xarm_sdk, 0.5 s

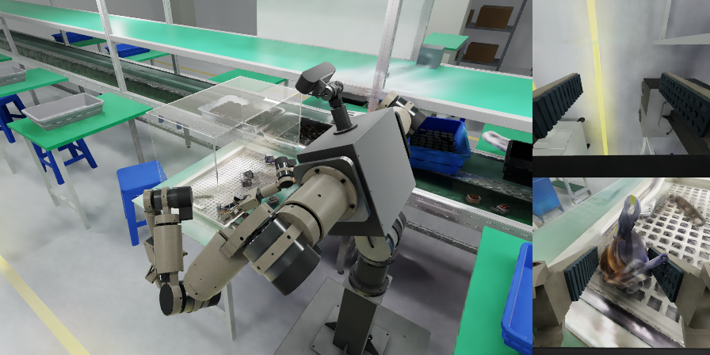R 500 68 31, 72 41 -56, 49 -87 -1, 50. L 371 455 91, -2 1 -100, 1 -100 -1, 75. Camera -255 806 923, 48 -67 -56, -81 -59 0
right.set_servo_cartesian([500.2, 67.8, 30.9, -178.9, -55.8, 28.6])
right.set_gripper_position(558)
left.set_servo_cartesian([370.6, 454.8, 91.0, -179.7, 1.4, 0.8])
left.set_gripper_position(848)

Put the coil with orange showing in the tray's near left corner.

right.set_servo_cartesian([496.2, 65.6, 51.7, -179.2, -56.1, 28.9])
right.set_gripper_position(569)
